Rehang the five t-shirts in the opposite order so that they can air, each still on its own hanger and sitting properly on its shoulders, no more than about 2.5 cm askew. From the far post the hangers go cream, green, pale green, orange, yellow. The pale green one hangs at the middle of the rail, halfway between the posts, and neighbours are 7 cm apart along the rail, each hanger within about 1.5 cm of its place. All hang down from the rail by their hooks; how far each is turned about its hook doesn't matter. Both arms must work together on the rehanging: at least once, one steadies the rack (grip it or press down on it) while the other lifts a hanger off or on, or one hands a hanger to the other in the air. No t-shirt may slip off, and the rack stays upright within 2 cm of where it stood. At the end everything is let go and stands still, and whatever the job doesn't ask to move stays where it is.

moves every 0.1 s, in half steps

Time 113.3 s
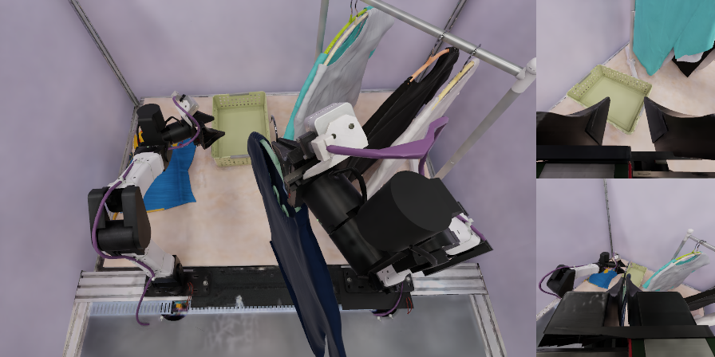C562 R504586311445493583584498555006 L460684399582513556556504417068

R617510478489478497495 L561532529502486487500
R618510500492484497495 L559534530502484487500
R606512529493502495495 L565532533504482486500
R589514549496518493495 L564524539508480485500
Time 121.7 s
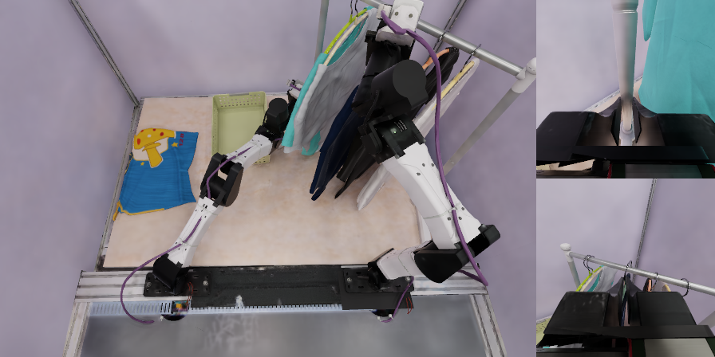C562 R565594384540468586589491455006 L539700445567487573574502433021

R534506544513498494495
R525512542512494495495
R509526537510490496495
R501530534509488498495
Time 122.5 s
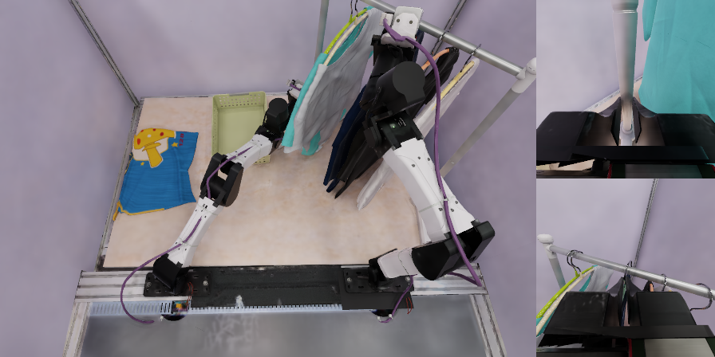C562 R572601393539465585588487455006 L539700445567487573574502433021

R503504503511494503495
R503500500511494503495
R501498499513494502495
R504502499514496504495
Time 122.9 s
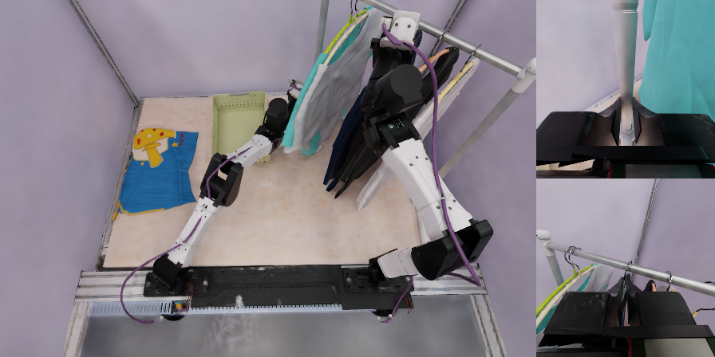C562 R572604395538464585588487455006 L539700445567487573574502433021

R506502497511496503495
R506496495511496503495
R505498493508496503495
R503498492508496503495
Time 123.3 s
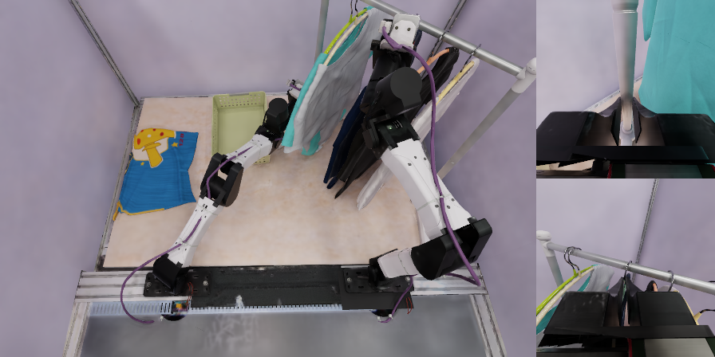C562 R572604395537462585589488456006 L539700445567487573574502433021

R503498492507498505495
R503496492505498503495
R503496492505498503495
R503498492
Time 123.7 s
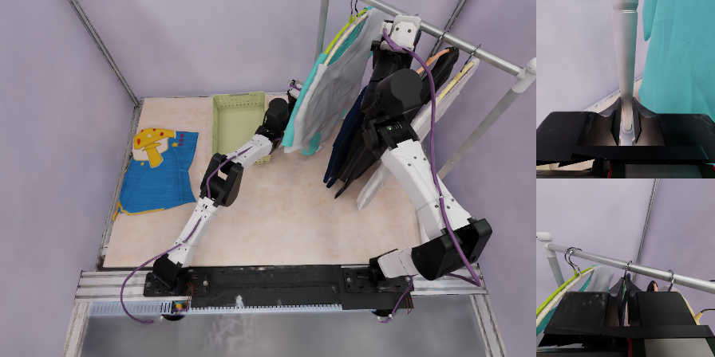C562 R572604395537461585589489456006 L539700445567487573574502433021

R502498493
R502496496
R501496499
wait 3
R501498499501500501514
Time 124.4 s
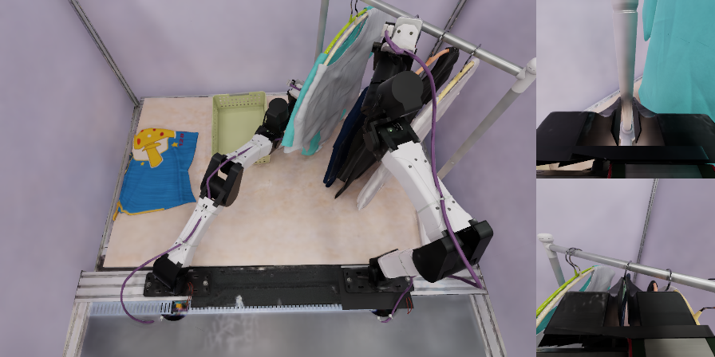C562 R572604394537461584589490456006 L539700445567487573574502433021

R501498499500500500513
R501498499500500500512
R500504503
R497508505
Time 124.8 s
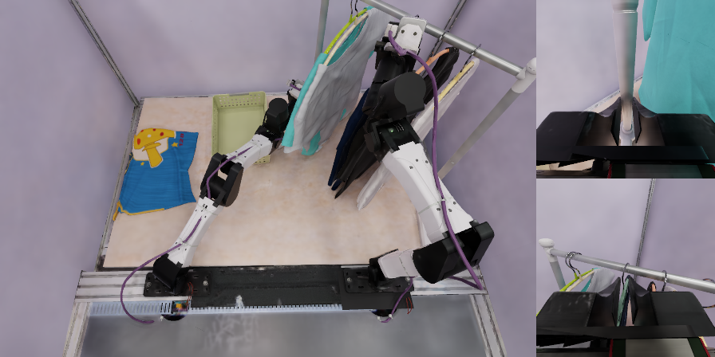C562 R573603393537459583589492456018 L539700445567487573574502433021

R497510508
R498510507
R489508488
R483506469
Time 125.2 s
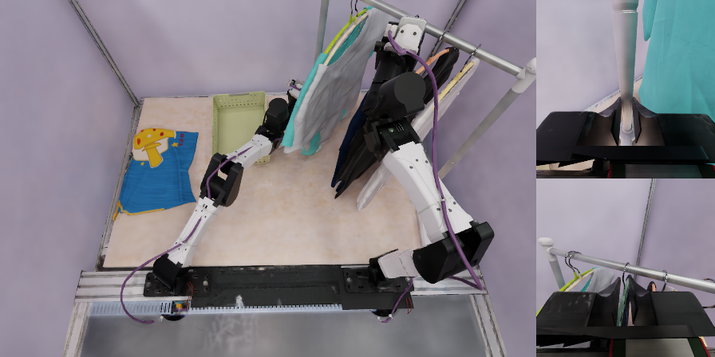C562 R573603393537459583590492456018 L539700445567487573574502433021

R459500457
R439496447
R424500474495502497500
R420506504493506495500
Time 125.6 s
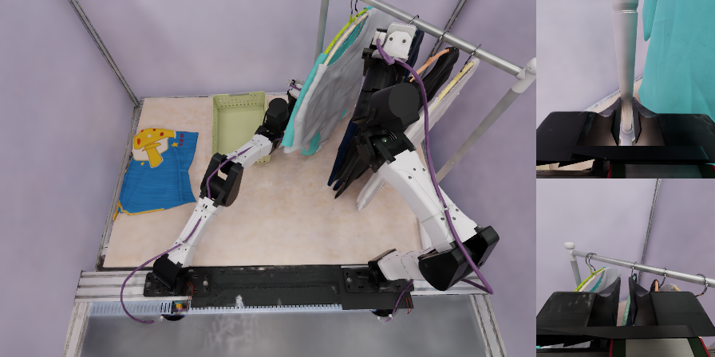C562 R563600386533459585592493461018 L539700445567487573574502433021

R428506524493508495500
R432506547495508494500
R439504557496506496500
R445500562
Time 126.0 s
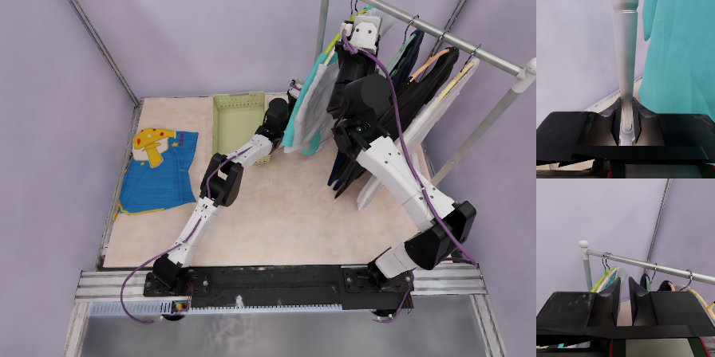C562 R552601394533460585591490460018 L539700445567487573574502433021

R448502571
R451506571499502499500
R458510567
R472510544
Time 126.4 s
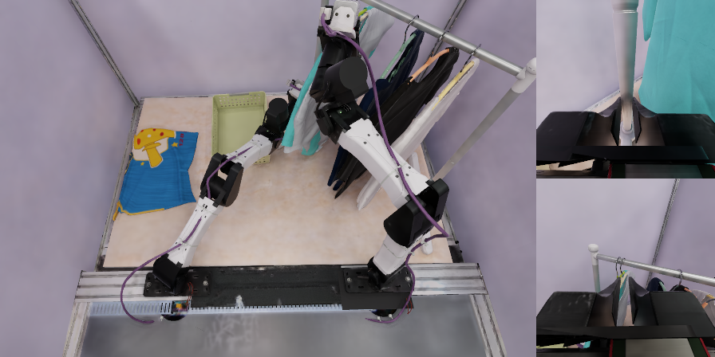C562 R545601405534459585591491459018 L539700445567487573574502433021

R484510539
R489510536496498496500
R492508542
R492514545495498497500
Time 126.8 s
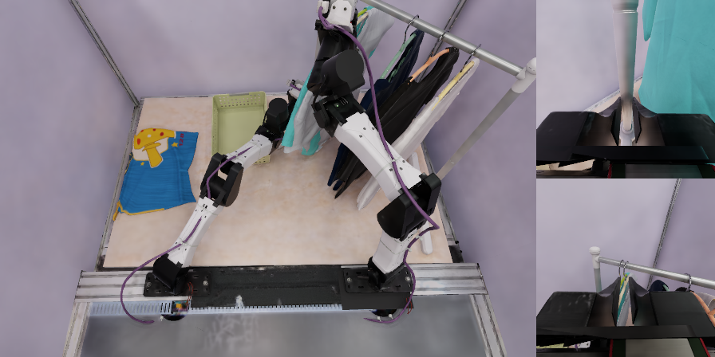C562 R545600408535459584591492459018 L539700445567487573574502433021

R488518538493498495500
R487520533493496495500
R490520528495496494500
R494514529496498496500
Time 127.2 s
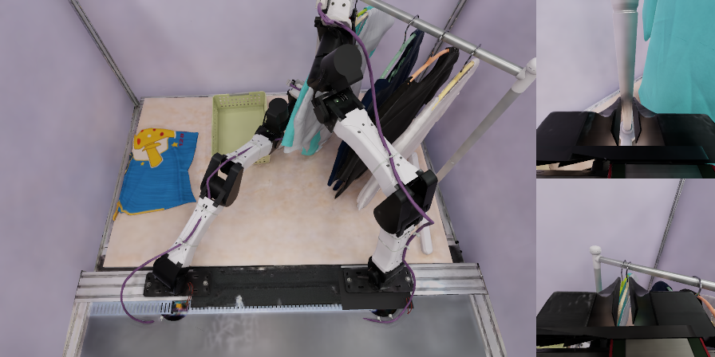C562 R545601412534459585591491459018 L539700445567487573574502433021

R497514530
R495516531
R493518528495498497500
R492516524495498497500
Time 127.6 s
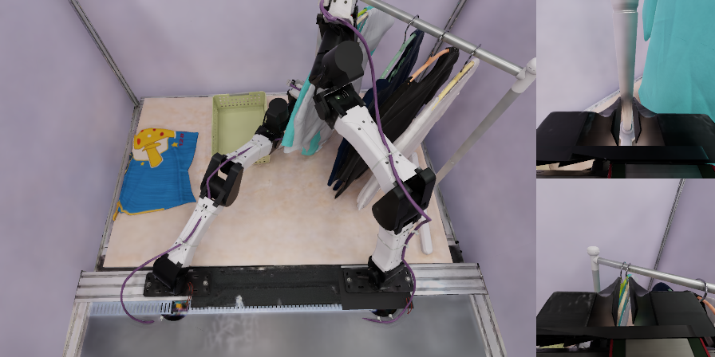C562 R546601414534459585591491459018 L539700445567487573574502433021

R489514518
R489514515
R491514514
R491514514
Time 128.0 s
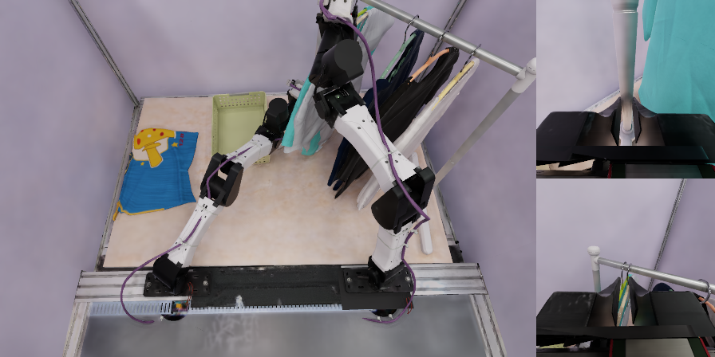C562 R545601415534460585591491460018 L539700445567487573574502433021

R489512512
R494510508
R497504503
R500498500
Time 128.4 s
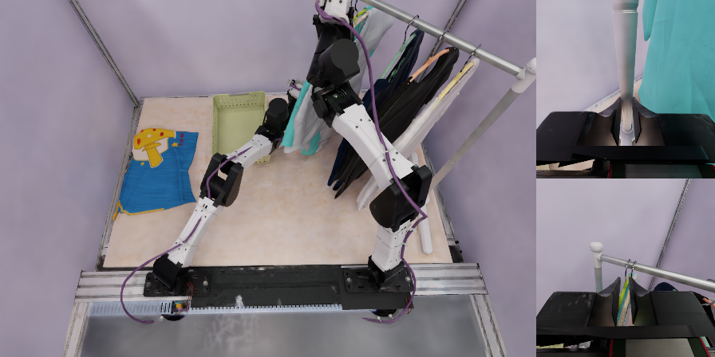C562 R544603417533461586591488460018 L539700445567487573574502433021

R500496497
R502496496
R501498499
R501498499
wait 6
R501502504
R504506510
R504506513
R505508517
R502508520
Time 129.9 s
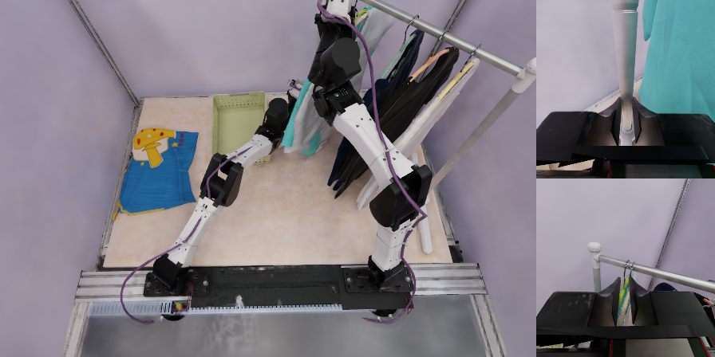C562 R545603418533461586591489460018 L539700445567487573574502433021

R502506520
R502504520
R503504519
R505506520
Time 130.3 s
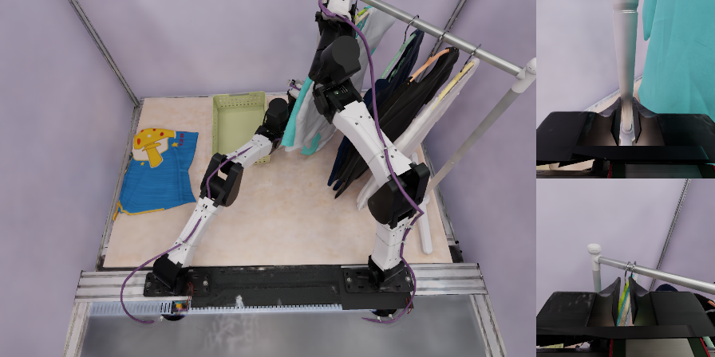C562 R546603419533460585591490460018 L539700445567487573574502433021

R505508520
R505510517
R504510513
R502508509
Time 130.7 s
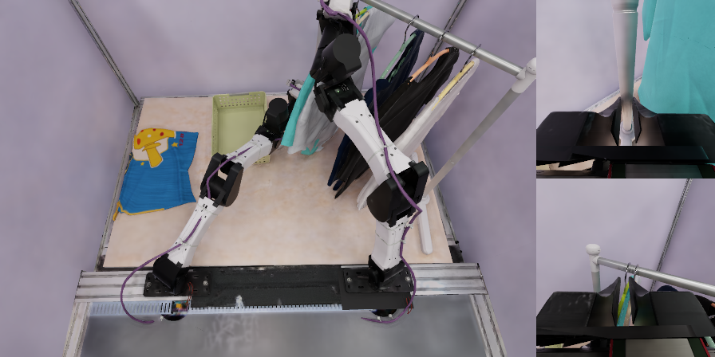C562 R547603421533460585591490460018 L539700445567487573574502433021

R500508506
R498508507
R498508507
R500508506
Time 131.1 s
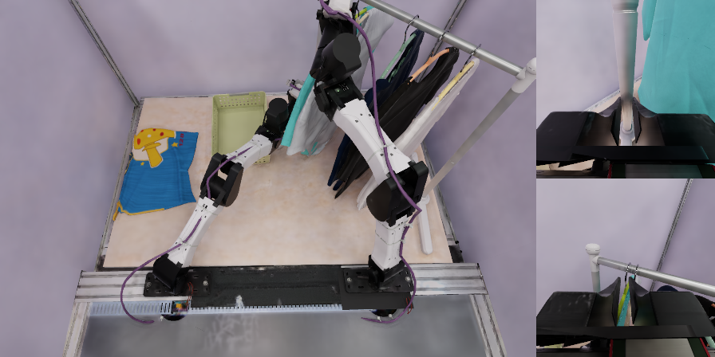C562 R546604422533460586591489460018 L539700445567487573574502433021

R498506504
hold
hold
hold
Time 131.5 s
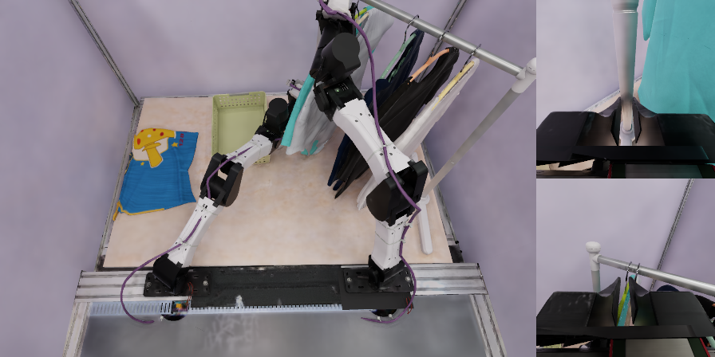C562 R546604422533461586591489460018 L539700445567487573574502433021

R500500500501500501482
R500500500501500501482
R500500500501500501489
R500500500501500501495
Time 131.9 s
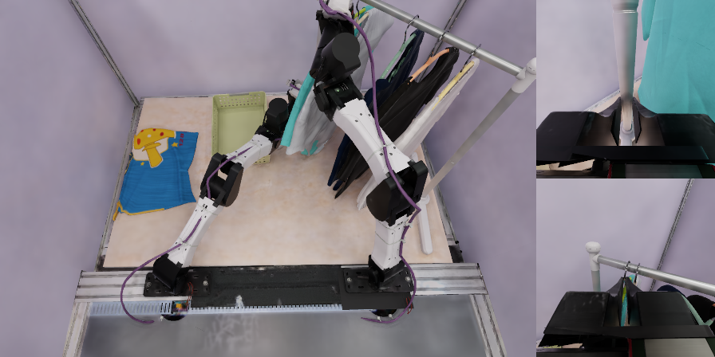C562 R546604422533461586591489460006 L539700445567487573574502433021

R500500500501500501495
R500500500501500501495
R497490497
R496482493
R492472488
R492464483
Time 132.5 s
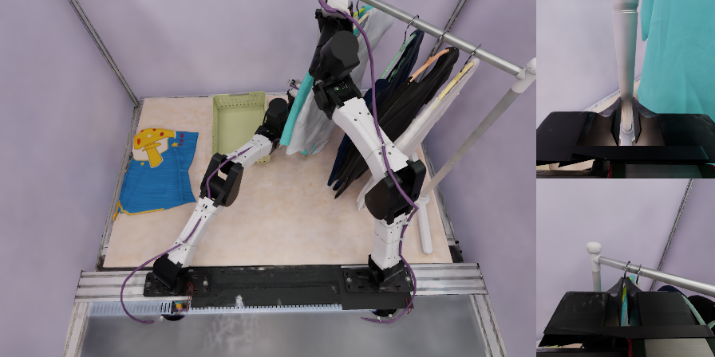C562 R546604423533462586591489460006 L539700445567487573574502433021

R494456476
R489450470
R481450464
R478450461
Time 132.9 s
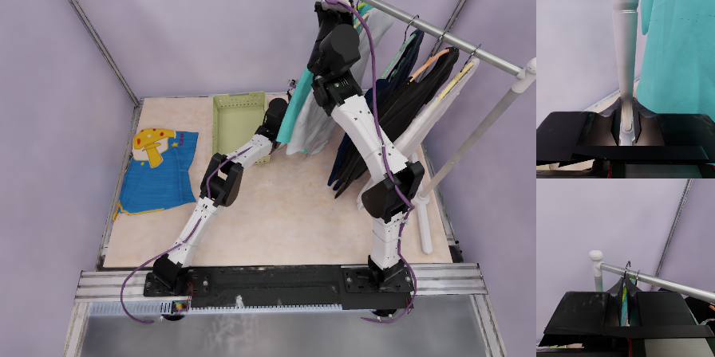C562 R544599421534461586591491460006 L539700445567487573574502433021

R479462462
R483472466
R487480471
R490480471
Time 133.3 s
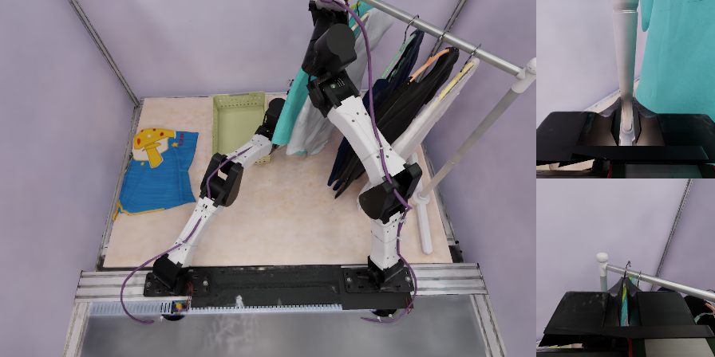C562 R541597418533462586591491461006 L539700445567487573574502433021

R490476468
R492474467
R496474469
R502472472
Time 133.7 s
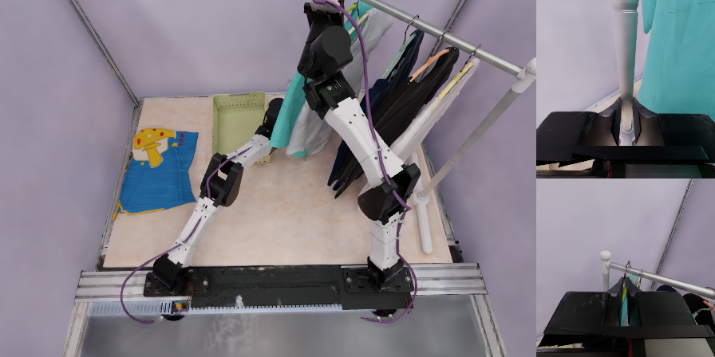C562 R539598417533463587591489461006 L539700445567487573574502433021

R506472476506502497495
R508472476506502497495
R506472476507500499495
R506472476507500499495
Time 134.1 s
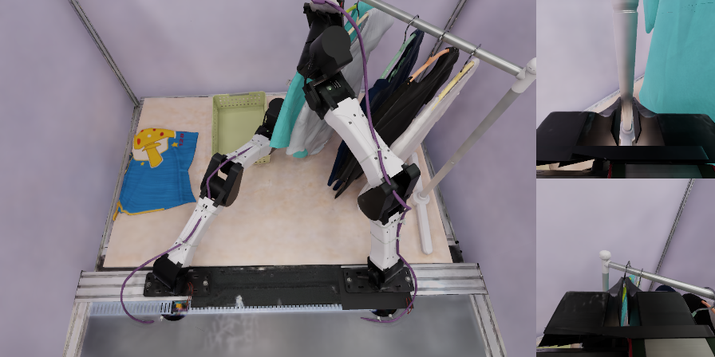C562 R539597417533463587591488460006 L539700445567487573574502433021

R507472478506500500495
R505476479
R508478482
R509480484
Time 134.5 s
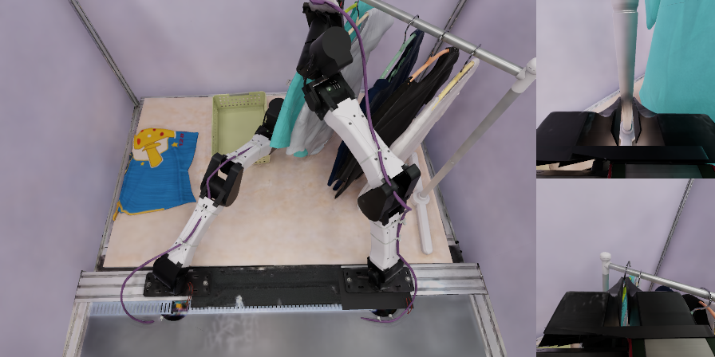C562 R539596415533461586591488460006 L539700445567487573574502433021

R508484488
R503494495
R498504504
R494512508
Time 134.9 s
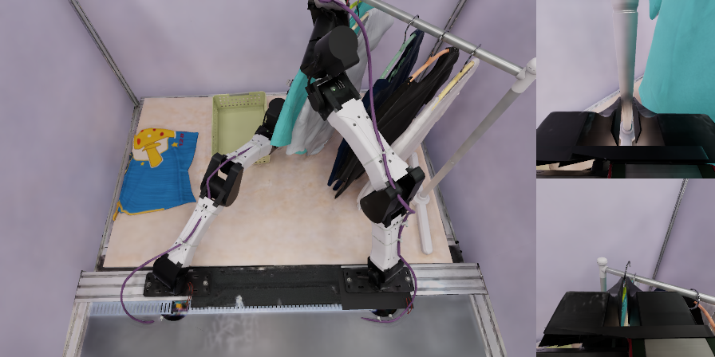C562 R540593413534460585591490459006 L539700445567487573574502433021

R494514511
R492514509
R494512508
R494512508
R494512508
R494510508
R494510508
R495508507
R495508507
R495508507
R495508507
R497506505
hold
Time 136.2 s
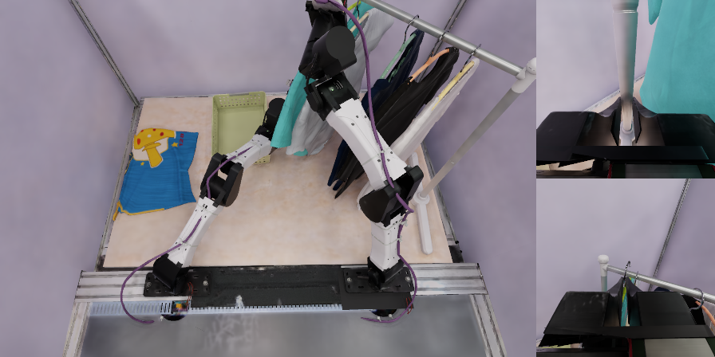C562 R540594414533461586591489460006 L539700445567487573574502433021

hold
R503494497
R503494497
R503494497
R503494497 L500500500500500500527
R503494497 L499498501500500500527
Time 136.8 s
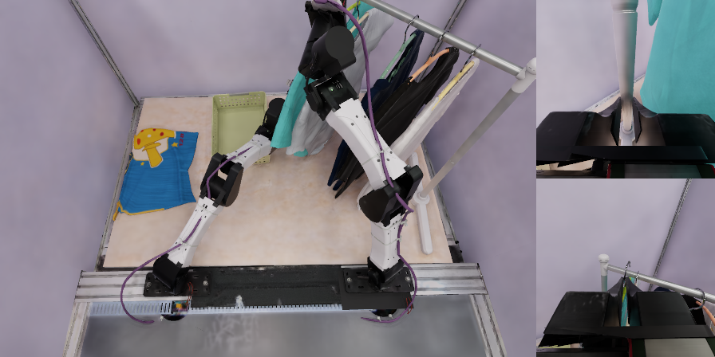C562 R539595414533461586591488460006 L539700445567487573574503433033

R503494497 L500500500500500500525
R503494497
R503494497 L501500499496502496500
R503494497 L501500499496502496500
R502494496 L501500499496500496500
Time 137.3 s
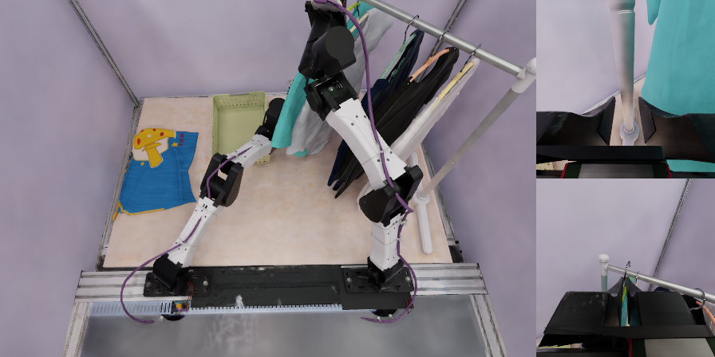C562 R539595414533461586591488460006 L539700445567487573574505433046

R503496497 L484500479
R503496497 L467500463
R503494497 L441496448
R501496499 L428446446509500492500
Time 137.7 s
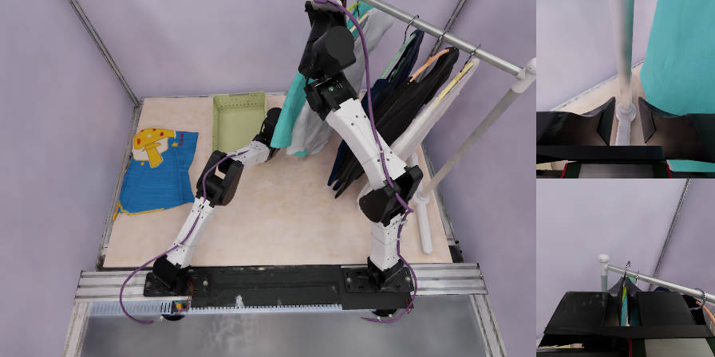C562 R539595414533461586591489460006 L535713438567498574574501433046

R503496497 L433402461519500486500
R503496497 L421384477521500484500
R501496499 L409398488518500487500
R501496499 L399426483510500493500
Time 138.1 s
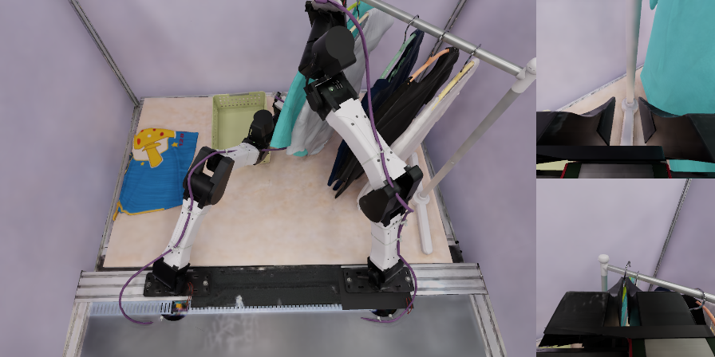C562 R540594414533461586591489460006 L525704434566492574575501434046

L394438490506500497500
L397440496503500500500
L400438499501502501500
L429446496
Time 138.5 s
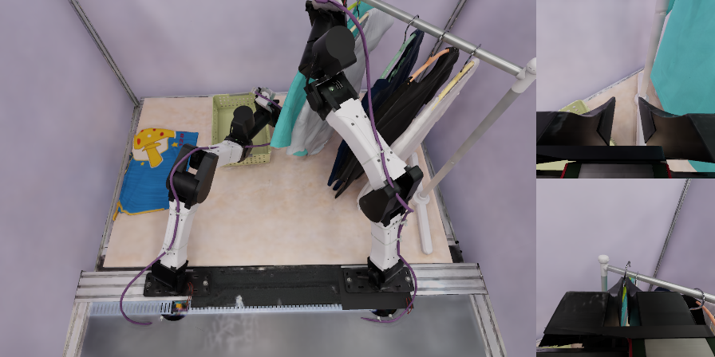C562 R540594414533461586591489460006 L509699435565492576576502435046

L432458499498502504500
L438472499493504507500
L436484501490504509500
L432484505490502509500
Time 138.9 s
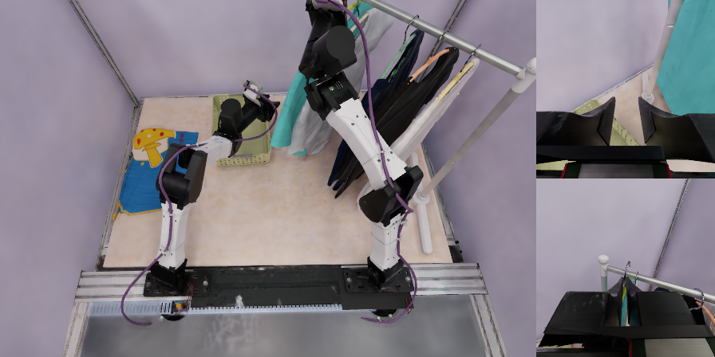C562 R540594414533461586591489460006 L501695437565495576576501435046

L439482504491500508500
L452482500491502508500
L465480497494502508500
L469474495498502507500
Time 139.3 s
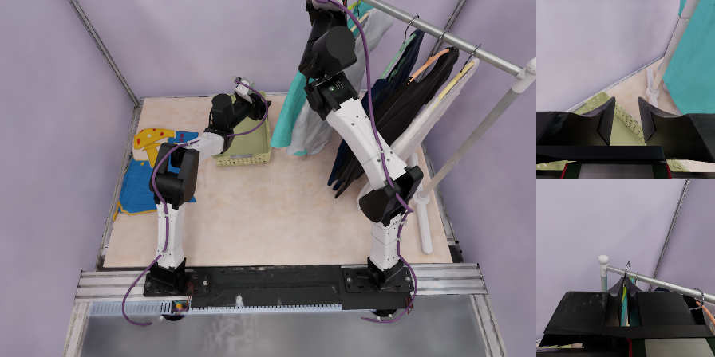C562 R540594414533461586591489460006 L494696438565502576576499435046

L472468498
L470460500504502504500
L470458503
L470454503504500504500
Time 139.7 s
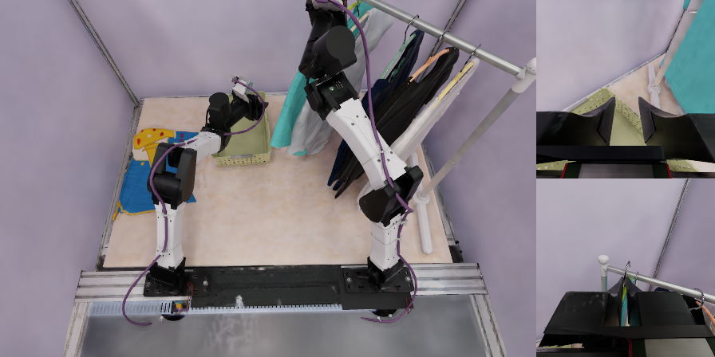C562 R540594414533461586591489460006 L492698438565505576576499435046

L474450501505500503500
L482448500508500503500
L486446499510502502500
L489448499511502501500
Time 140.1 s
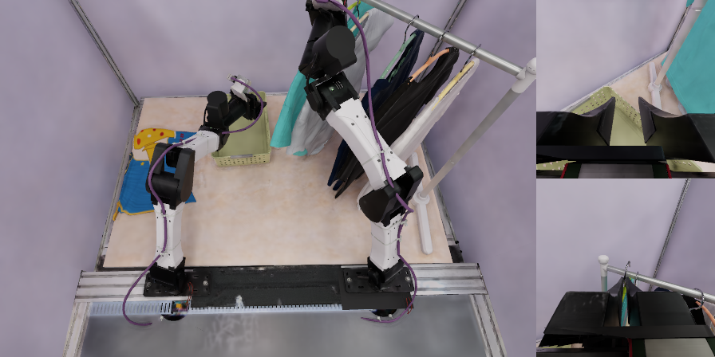C562 R540594414533461586591489460006 L490698438565507576576499435046

L489450499511502501500
L487450501511500501500
L487454501508500500500
L492464500507500499500
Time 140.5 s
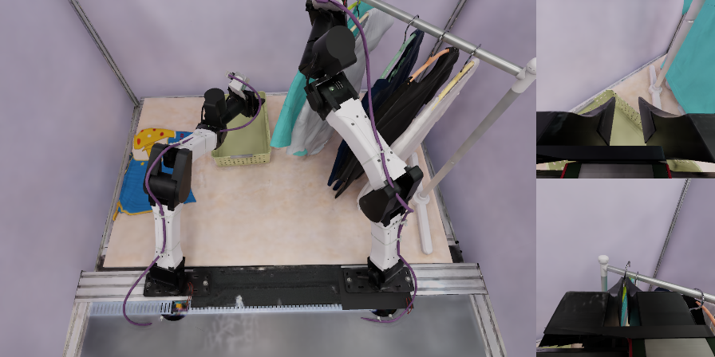C562 R540594414533461586591489460006 L489692439565504576576501435046

L497484500
L501506499
L503516500
L501516501
L501516501
L503516500
L501516501
L501516501
L501516501
L501516501
L501514501
L501514501
L501514501
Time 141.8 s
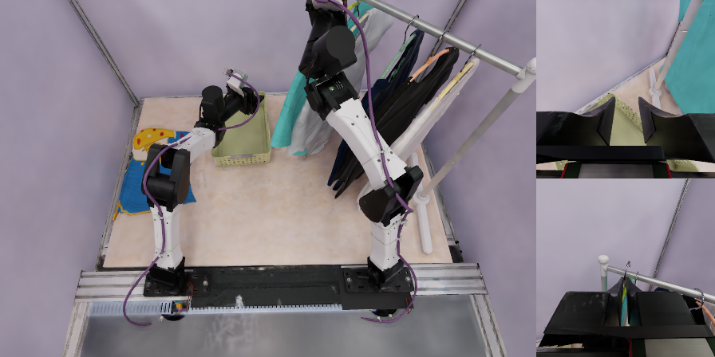C562 R540594414533461586591489460006 L489690439565502576576502435046

L501512501
L501508499
hold
hold
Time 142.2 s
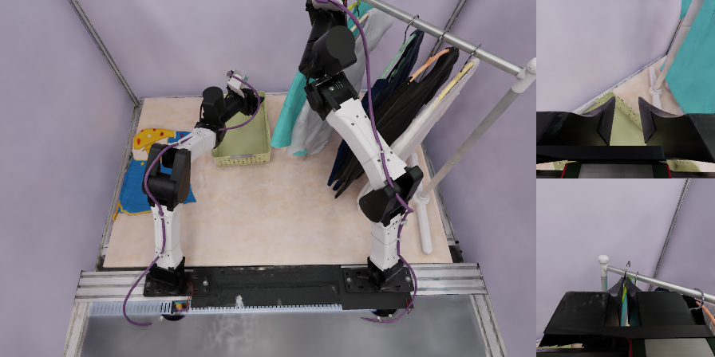C562 R540594414533461586591489460006 L489691439565503576576501435046

R481504490
R461508481499502501495
R438510467
R420514456496506504495
R433516461494508503495
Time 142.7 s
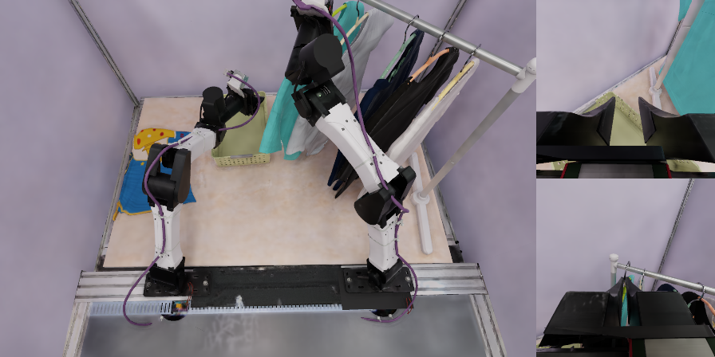C562 R529594409531461586592491462006 L489691439565503576576501435046

R442516456493510504495
R450516450491508502495
R448512442490508504495
R459510454491506502495
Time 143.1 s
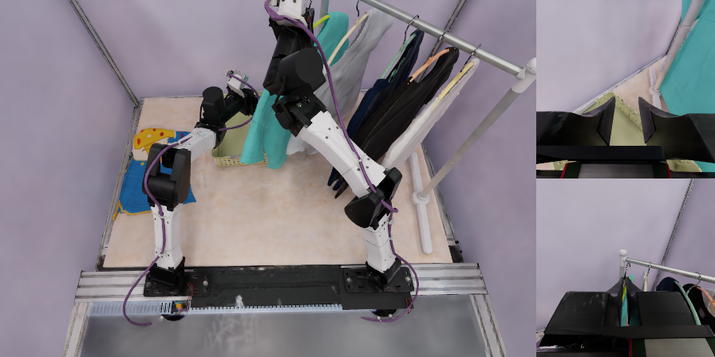C562 R520594401532463587592492462006 L489691439565503576576501435046

R459508448490502504495
R458512447487500501495
R450510435487496501495
R459506445489496499495 L500496500
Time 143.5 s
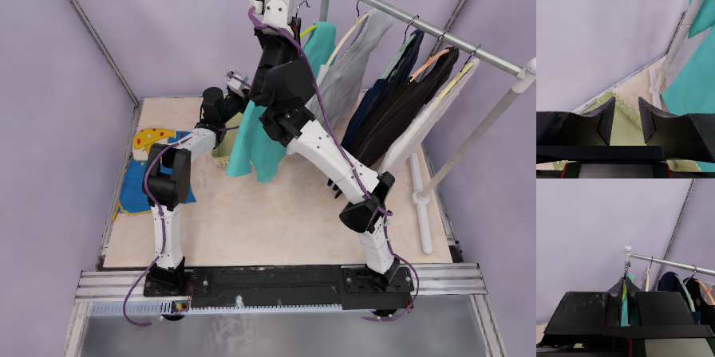C562 R512594393530467589594493466006 L489692439565504576576501435046

R459502442490492501495 L500496500
R465498440489490499495 L500496500
R459494430487484501495 L500496500
R471492437489488499495
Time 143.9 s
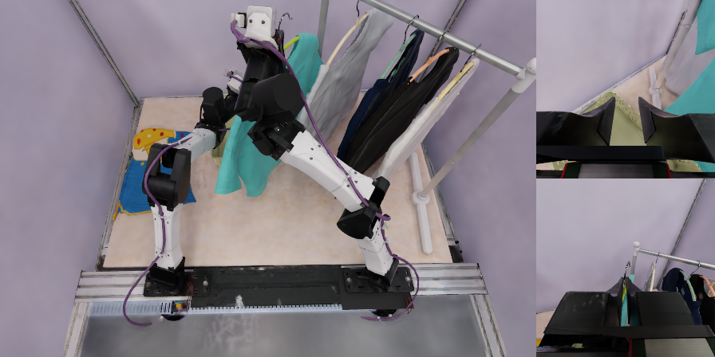C562 R503596385524470592596492473006 L489692439565503576576501435046

R476484428490484501495
R487476423493482504495
R485474414491478505495
R490480429493482504495
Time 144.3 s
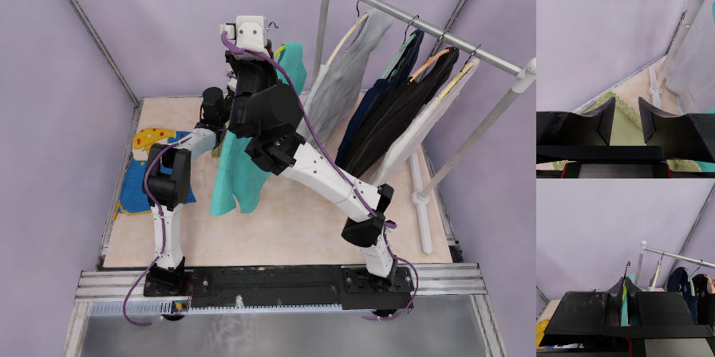C562 R498592374514472595599495484006 L489692439565503576576501435046

R487490428490480501495
R483502430486480496495
R473510419483476493495
R478510431486480494495
